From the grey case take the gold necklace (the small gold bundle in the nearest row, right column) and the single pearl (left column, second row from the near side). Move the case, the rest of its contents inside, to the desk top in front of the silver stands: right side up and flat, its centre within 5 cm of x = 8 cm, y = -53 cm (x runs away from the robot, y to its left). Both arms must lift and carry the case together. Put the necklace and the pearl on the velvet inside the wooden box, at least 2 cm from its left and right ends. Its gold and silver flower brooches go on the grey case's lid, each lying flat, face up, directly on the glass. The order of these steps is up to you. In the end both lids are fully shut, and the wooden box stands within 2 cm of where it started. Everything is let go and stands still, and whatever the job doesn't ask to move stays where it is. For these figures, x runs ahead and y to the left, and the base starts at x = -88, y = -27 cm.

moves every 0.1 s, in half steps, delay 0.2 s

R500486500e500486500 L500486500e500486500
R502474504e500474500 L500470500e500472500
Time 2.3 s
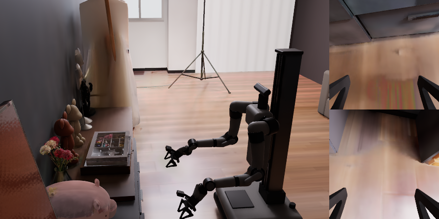C520 R503801775423564503489482598089e622750777 L521810638431569480491519598089e634751659

R502462504e500462500 L498458500e500460500
R502458502e500458500 L498454498e500456500
R500458502e500456500 L498452498e500456500
R502458504e500456500 L498452500e500456500
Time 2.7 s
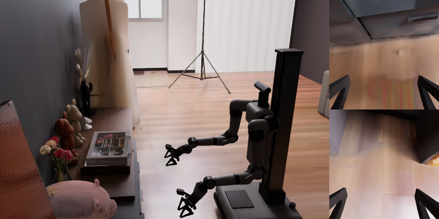C520 R503797775423564503489482598089e622747777 L521806638431569480491519598089e634748659

R500456502e500456500 L498452500e500456500
R500456502e500456500 L498452500e500456500
R500456502e500456500 L498452500e500456500
R502456502e502456498 L498452500e500456500
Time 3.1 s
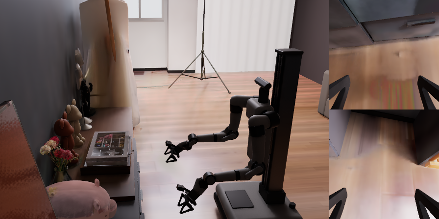C520 R503789775423564503489482598089e622739777 L521798638431569480491519598089e634740659

R502458502e502456498 L498452500e500454500
R500456500e500456500 L498452500e500454500
R500456500e500456500 L498454500e500456500
R500456500e500456500 L498454500e500456500
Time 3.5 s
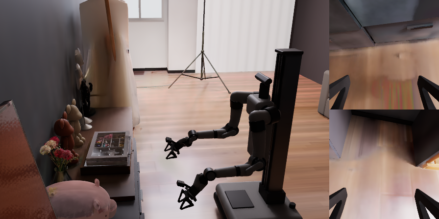C520 R503782775423564503489482598089e622732777 L521791638431569480491519598089e634733659

R500456500e500456500 L500454500e500456500
R500456502e500456500 L500454500e500456500
R500456502e500456500 L500454500e500456500
R502458502e500456500 L500454500e500456500
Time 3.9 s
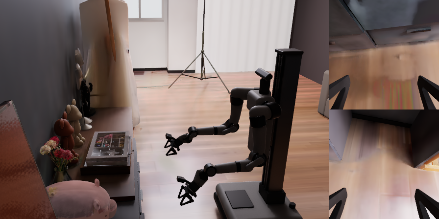C520 R503775775423564503489482598089e622725777 L521784638431569480491519598089e634726659

R500456500e500456500 L500454500e500456500
R500456500e500456500 L498454500e500456500
R500456502e500456500 L498454500e500456500
R502456502e502456500 L500454500e500454500
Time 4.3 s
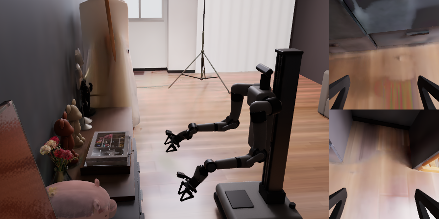C520 R503768775423564503489482598089e622718777 L521777638431569480491519598089e634719659

R502456500e500456500 L500456500e500454500
R500456500e500456500 L500454500e500456500
R500456502e500456500 L500454500e500456500
R500456502e500456500 L500456500e500456500
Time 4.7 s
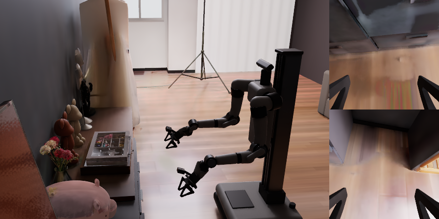C520 R503761775423564503489482598089e622711777 L521770638431569480491519598089e634712659

R500456500e500456500 L500456500e500456500
R500456500e500456500 L500456500e500456500
R500456500e500456500 L500456500e500456500
R500456500e500456500 L500456500e500456500
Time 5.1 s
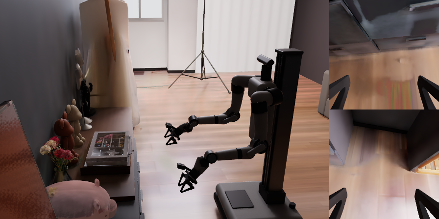C520 R503754775423564503489482598089e622704777 L521763638431569480491519598089e634705659

R500456502e500456500 L500456500e500456500
R500456502e500456500 L500456500e500456500
R500456500e500456500 L500456500e500456500
R500456500e500456500 L500456500e500454500
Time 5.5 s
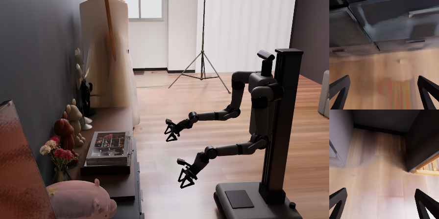C520 R503747775423564503489482598089e622697777 L521756638431569480491519598089e634698659

R500456500e500456500 L500456500e500454500
R502456500e500456500 L500456500e500456500
R502458500e500456498 L498454500e500456500
R500456500e500456500 L498456500e500456500
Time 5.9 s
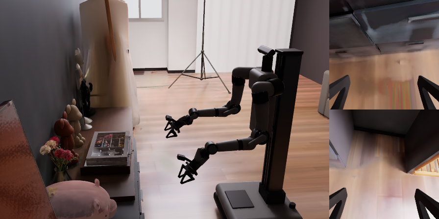C520 R503740775423564503489482598089e622690777 L521749638431569480491519598089e634691659

R500456500e500456500 L500456500e500456500
R500456500e500456500 L500454500e500456500
R500456500e500456500 L500456500e500456500
R500456500e500456500 L500456500e500456500
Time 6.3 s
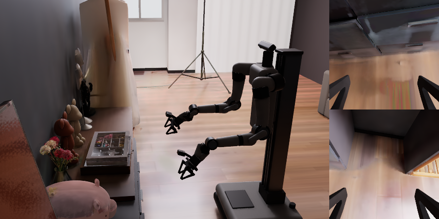C520 R503733775423564503489482598089e622683777 L521742638431569480491519598089e634684659

R500456500e500456500 L500456500e500456500
R500456500e500456500 L500456500e500454500
R500456500e500456500 L500456500e500454500
R500456500e500456500 L500454500e500456500
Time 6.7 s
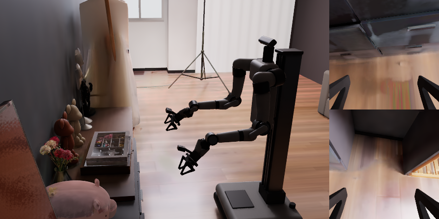C520 R503726775423564503489482598089e622676777 L521735638431569480491519598089e634677659

R500456502e500456500 L498454498e500456500
R500456502e500456500 L500456498e500456500
R500456500e500456500 L500456500e500456500
R500456500e500456500 L500456500e500456500
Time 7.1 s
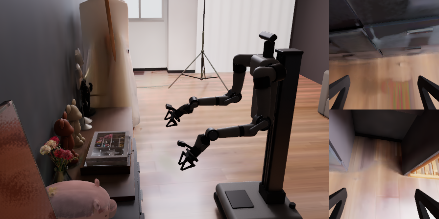C520 R503719775423564503489482598089e622669777 L521728638431569480491519598089e634670659

R500456500e500456500 L500456500e500454500
R500456500e500456498 L500456500e500454500
R500456498e500456498 L500456500e500456500
R500456498e500456500 L500454500e500456500
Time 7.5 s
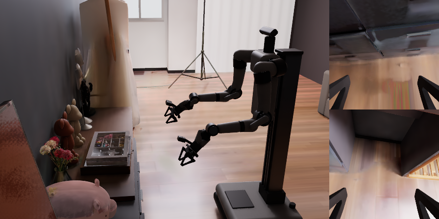C520 R503712775423564503489482598089e622662777 L521721638431569480491519598089e634663659

R500456498e500456500 L500456500e500456500
R500460498e500460500 L500460500e500460500
R500474500e500474500 L500474500e500474500
R500488500e500488500 L500486500e500486500
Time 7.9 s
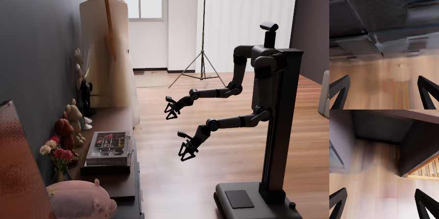C520 R503705775423564503489482598089e622656777 L521714638431569480491519598089e634657659

R500496500e500496500 L500494500e500494500
Re500498500 Le500496500
Re500498500 Le500496500
hold
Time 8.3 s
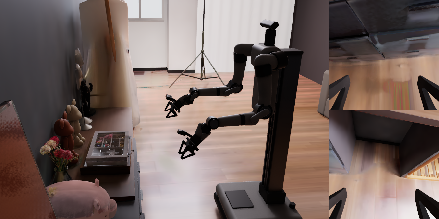C520 R503704775423564503489482598089e622654778 L521712638431569480491519598089e635655659

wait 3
R509490493498496498460 L515490511502502504460
R517484485498492496460 L528482522503506510460
R528470476497488494460 L559476539507510515460
R541470465495484490472 L582474551510512519481
R554462454491478485488 L597470566512516523500
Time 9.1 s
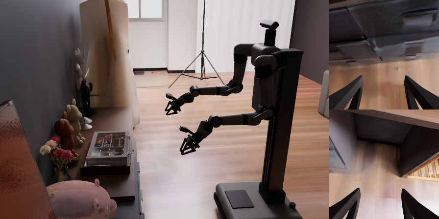C520 R505700774424565500486483598038e624654780 L526707642425564484493517598038e644657659

R560454453491474483500 L603466569514518523500
R562448451493472485500 L605464571514518523500e635492519
R564450449493472485500 L601462570512518525500e629480521
R558460453493476485500 L595464570512516523500
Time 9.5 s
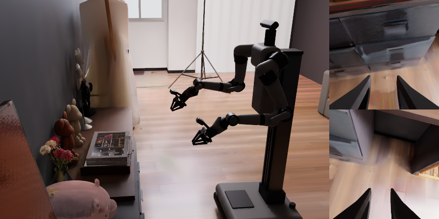C520 R514691766431571486471490595025e628653786 L541699654414551496501508600034e666659660

R549466462493480487500 L591468566512516521500
R536474471495484492500 L568474550509512517500
R528480480497488494500 L551484536507510511500e548466476
R517492491498494496500 L524492520504506504500e519478469
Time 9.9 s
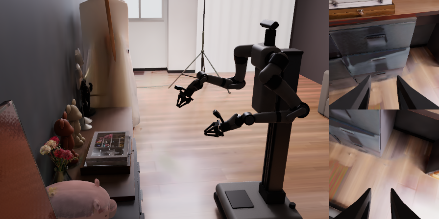C520 R525682756441575471454499589025e630650792 L560690668406533509510501599034e687654663

R508496497 L508492505
R504500496 L502496500
R504500496 L500496500
R504498498
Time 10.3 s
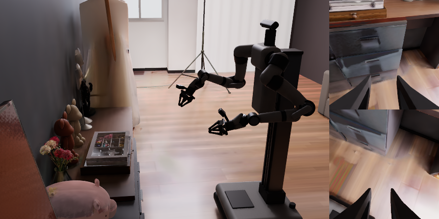C520 R527682755443576469452500588025e631650794 L563689670406531513513500599034e692651661

hold
R502498496
hold
hold
B505502500
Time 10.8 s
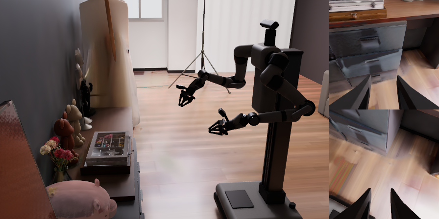C520 R527682755443576469452500588025e630650794 L563689670406531513513500599034e691651661

B510504500
B514505500
B517507500
B518507500
B518508501
B518508500
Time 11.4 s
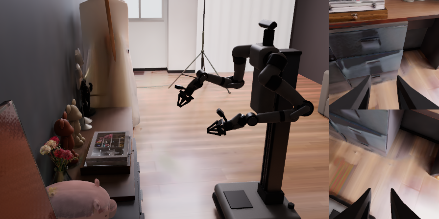C520 R524682753443576469452500588025e627650792 L560689669406531513513500599034e688651659

B518508500
B518508500
B518507500
B518507500
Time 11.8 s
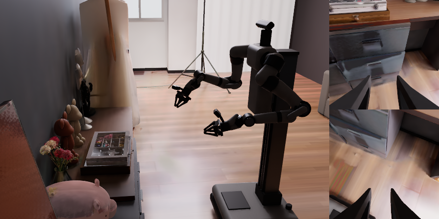C520 R519682751443576469452500588025e622650790 L555689666406531513513500599034e684651657

B518507500
B518508500
B518508501
B518508501
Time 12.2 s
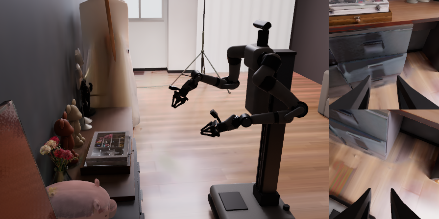C520 R514682749443576469452500588025e618650788 L550689664406531513513500599034e679651655

B518508500
B517508500
B517507500
B517507500
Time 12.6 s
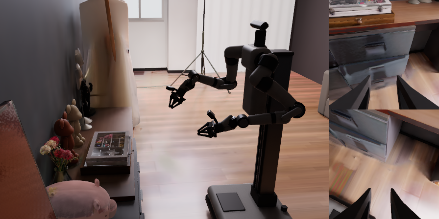C520 R509682747443576469452500588025e613650786 L546689662406531513513500599034e674651653

B518507500
B518508500
B518508500
B518508500
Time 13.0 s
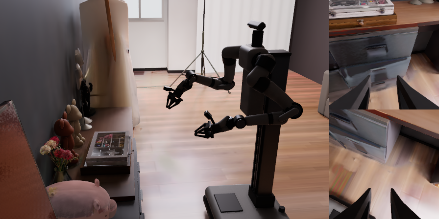C520 R505682745443576469452500588025e609650784 L541689660406531513513500599034e670651651

B518508500
B518507500
B518507500
B518507500
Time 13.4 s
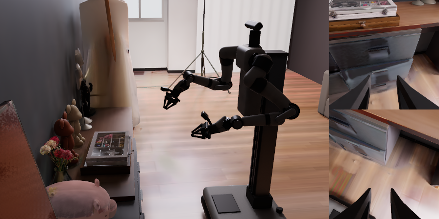C520 R500682742443576469452500588025e604650781 L537689658406531513513500599034e665651648

B518508500
B518508500
B518508500
B518508501
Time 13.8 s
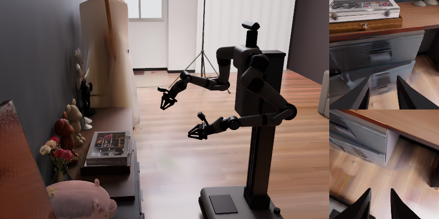C520 R496682740443576469452500588025e599650779 L532689656406531513513500599034e660651646

B518507501
B518507500
B518507500
B517508500
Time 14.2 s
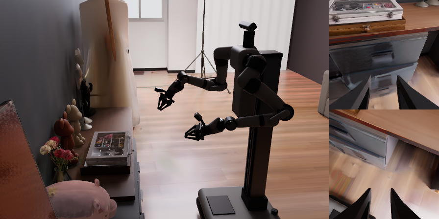C520 R491682738443576469452500588025e595650777 L527689653406531513513500599034e656651644

B517508500
B517508500
B518508500
B518507500
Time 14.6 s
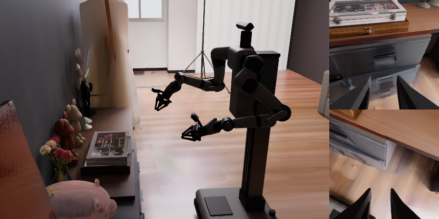C520 R486682736443576469452500588025e590650775 L523689651406531513513500599034e651651642

B518507500
B518507500
B518508500
B518508500
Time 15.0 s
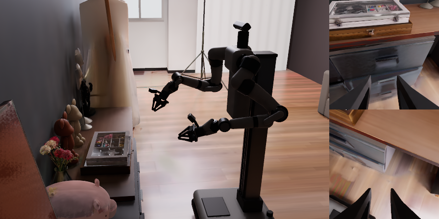C520 R482682734443576469452500588025e585650773 L518689649406531513513500599034e647651640

B518508501
B518508500
B518508500
B518508500
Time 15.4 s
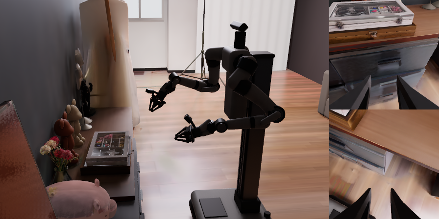C520 R477682731443576469452500588025e581650770 L513689647406531513513500599034e642651638

B518507500
B518507500
B518507500
B518508500
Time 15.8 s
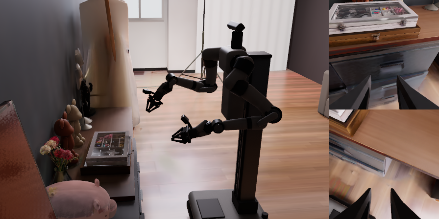C520 R472682729443576469452500588025e576650768 L509689645406531513513500599034e637651635

B518508500
B518508501
B518508501
B517507500
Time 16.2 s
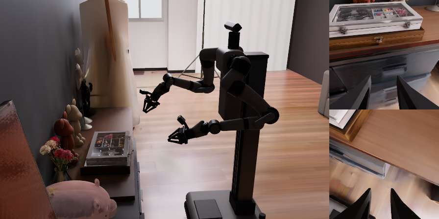C520 R468682727443576469452500588025e571650766 L504689642406531513513500599034e633651633

B517507500
B517507500
B518508500
B518508500
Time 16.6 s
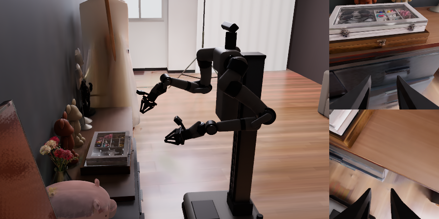C520 R463682725443576469452500588025e567650764 L500689640406531512513500599034e628651631

B518508500
B518508500
B518507501
B518507501
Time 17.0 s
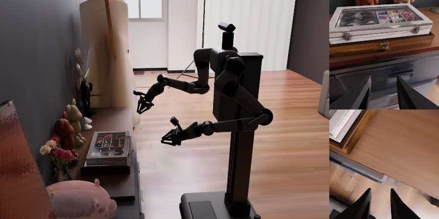C520 R459682722443576469452500588025e562650762 L495689638406531512513500599034e623651629

B518507500
B518508500
B518508500
B518508500
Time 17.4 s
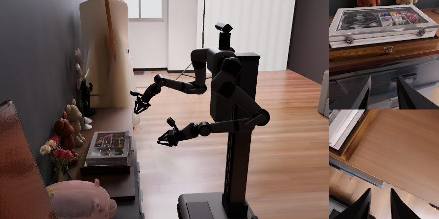C520 R454682720443576469452500588025e557650760 L490689636406531512513500599034e619651627

B518508500
B518508500
B518507500
B518507501
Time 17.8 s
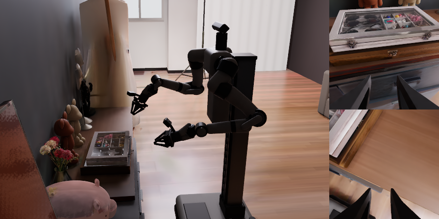C520 R449682718443576469452500588025e553650757 L486689634406531512513500599034e614651624

B518507501
B518508500
B518508500
B518508500
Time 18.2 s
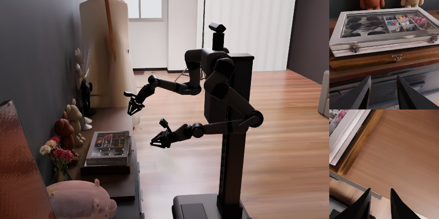C520 R445682716443576469452500588025e549650755 L482689632406531512513500599034e610651623

B517508500
B517507500
B517507500
B518507500
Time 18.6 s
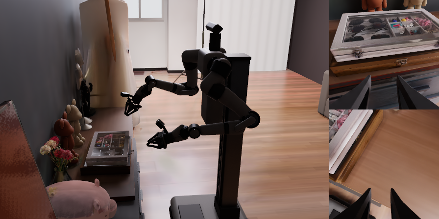C520 R440682713443576469452500588025e543650753 L476689629406531512513500599034e605651620

B518508500
B518508500
B513506500
B509504501
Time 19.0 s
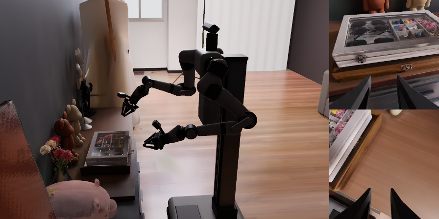C520 R435682711443576469452500588025e539650751 L472689627406531512513500599034e601651618

B504502500
hold
hold
hold
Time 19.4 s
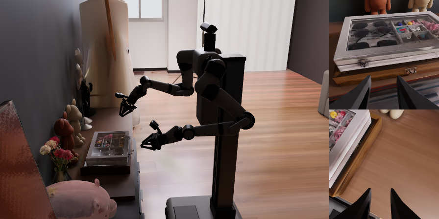C520 R433682710443576469452500588025e537650750 L470689626406531512513500599034e598651617

L491506491501494508500
L483514485501490516500
L474524476500484522500e467518511
L464524471500480528500e452524518
L460522471500480528500
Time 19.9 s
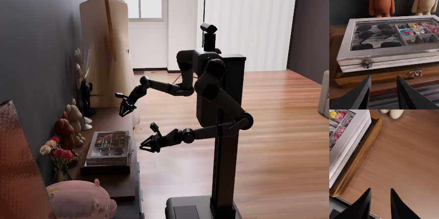C520 R433682710443576469452500588025e537650750 L468692623403522506506499600034e595653619

L462514475502482526500
L473504486501488516500
L476500494499494508500
L476498498
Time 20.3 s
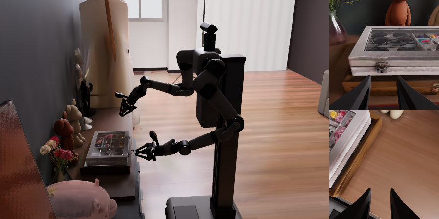C520 R433682710443576469452500588025e537650750 L462697618400507496495499600034e587658623

L482498498
L482494500e487504517
L482498502e484506521
L482498502
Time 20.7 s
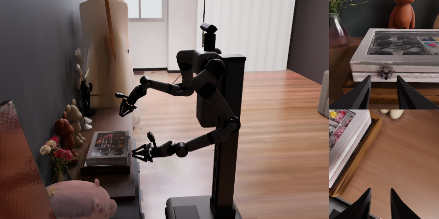C520 R433682710443576469452500588025e537650750 L458697617400505493493499600034e583659625

L486496501
L486496503
L486498503
L482498504
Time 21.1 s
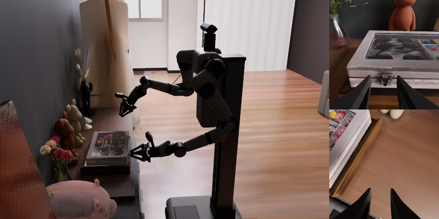C520 R433682710443576469452500588025e537650750 L456697617400504493493499600034e581660626

L486498505
L492498505
L496498506
L498500506
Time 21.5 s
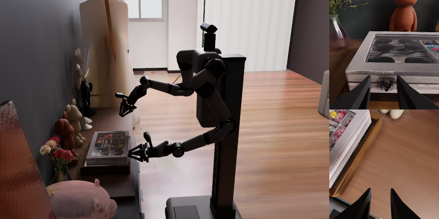C520 R433682710443576469452500588025e537650750 L454697617400504493493499600034e579661626

L498500506
L498498504
L498496502
hold
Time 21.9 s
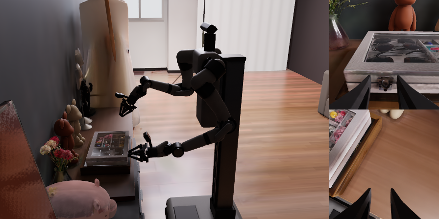C520 R433682710443576469452500588025e537650750 L453697617400504493493499600034e578661627

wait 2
L500500502500500502494
L502502504500500502494
L502500502500500500488
L500496502500500500488
L502498502500500500488
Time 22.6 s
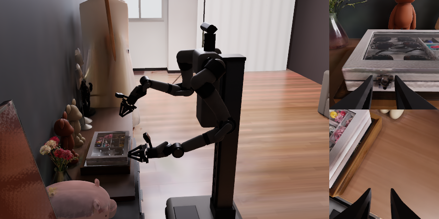C520 R433682710443576469452500588025e537650750 L453698617400504493493500600024e578661627

L502498502500500500490
L502496500502498500491
L500498500500498500492
L500496500500500502495
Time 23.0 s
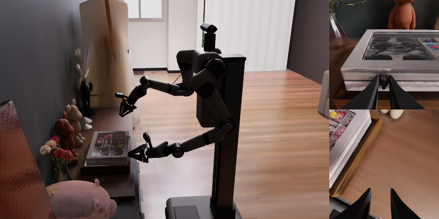C520 R433682710443576469452500588025e537650750 L453698618400504494494500600014e578661627

L500496500500500500504
hold
hold
L500496500
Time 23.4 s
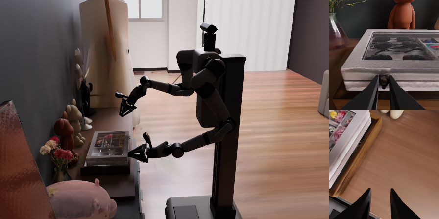C520 R433682710443576469452500588025e537650750 L453698618400504494494500600014e578661627

hold
L498482500
L498468500500500496500
L496448500501500492500
L494440499501502492500
L488426499501502492500
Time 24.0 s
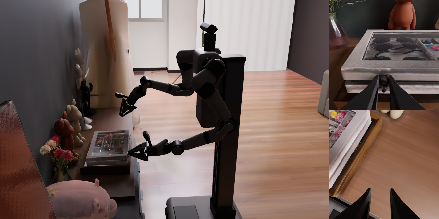C520 R433682710443576468452500588025e537650750 L453695618401510493493500600014e580660626

L484422497501500490500e506496497
L474410496501500490500e492500497
L468410497501500488500
L456404494501500488500
